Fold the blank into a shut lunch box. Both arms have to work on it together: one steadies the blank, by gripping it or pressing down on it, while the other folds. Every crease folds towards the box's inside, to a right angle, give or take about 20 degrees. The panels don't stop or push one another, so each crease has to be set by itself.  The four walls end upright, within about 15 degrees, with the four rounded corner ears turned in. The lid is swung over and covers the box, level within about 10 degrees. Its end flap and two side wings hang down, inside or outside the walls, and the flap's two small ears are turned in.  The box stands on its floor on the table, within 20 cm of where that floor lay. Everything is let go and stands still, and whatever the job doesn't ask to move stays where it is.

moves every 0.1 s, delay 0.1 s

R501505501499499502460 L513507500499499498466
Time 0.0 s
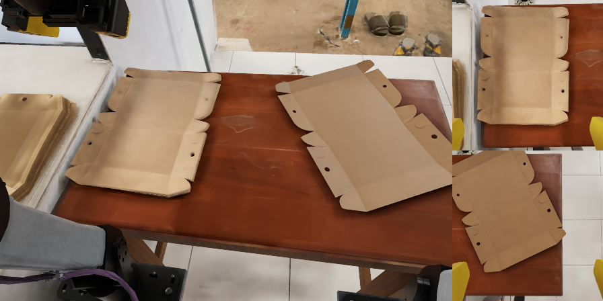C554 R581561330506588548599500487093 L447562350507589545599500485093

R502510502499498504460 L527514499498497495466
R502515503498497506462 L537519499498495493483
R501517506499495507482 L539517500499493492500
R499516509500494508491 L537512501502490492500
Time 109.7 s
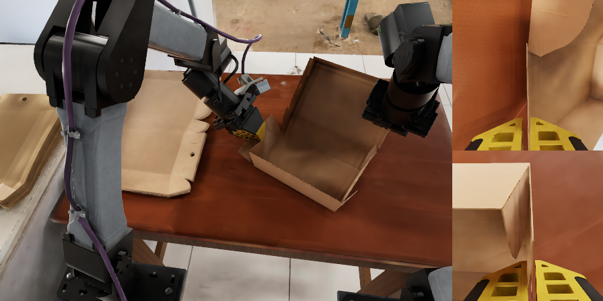C554 R570614342529588538581499441002 L511630350567566467553426459001

R495480486525504482499 L500500501500496501499
R494481484525504482499 L500500501500496501499
R493482483525504482499 L500500502499495501499
R493485482525504483499 L501500502499495501499
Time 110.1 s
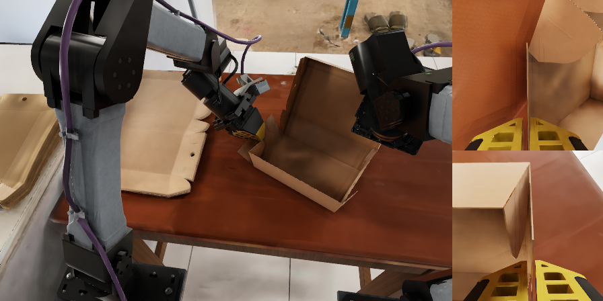C554 R566610338543571555580497441002 L511630350567567468553426459001

R493487482525504483499 L501500502499495501499
R493489481525504484499 L501500502499495501499
R493491483523503485499 L501500503499495501499
R496492486519503489499 L501500503499495501499
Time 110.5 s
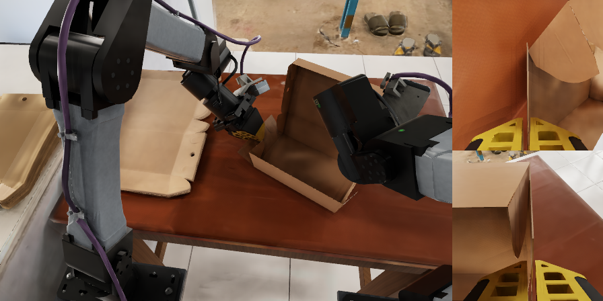C554 R562608333554550568579497439002 L511630350568567468554426459001

R497495488515502492499 L501500503499495501499
R498497490513502493499 L501500503499495501499
R498499490512502494499 L501500503499495501499
R498501491511502494499 L501500503499495501499
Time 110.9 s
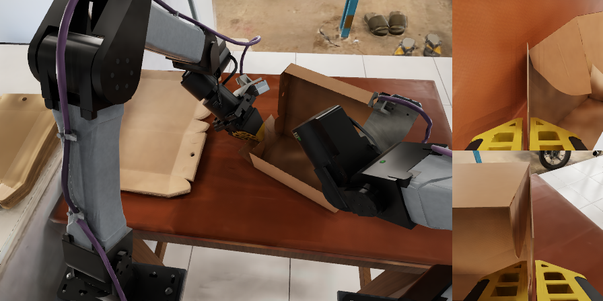C554 R560608330557539572579497439002 L511630350568566469554426460001

R498502491510501494499 L501500503499495501499
R497502491510501494499 L501500503499495501499
R497502492508500495499 L501499503499496501499
R498502494506500497499 L500499503500496501499
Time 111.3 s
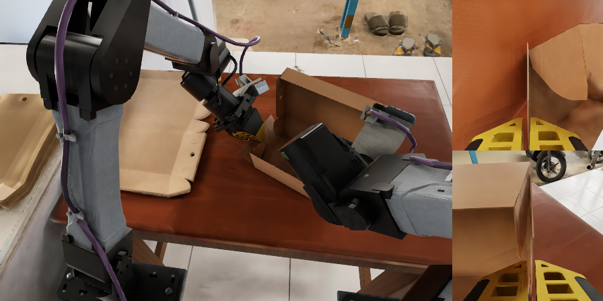C554 R559608329561530574578498437002 L511630350568566469554426460001

R500502495504499499499 L500499503500496501499
R500502496503499500499 L501500503499496501499
R500501496503498499499 L501500503499496501499
R500501496 L500499503500496501499
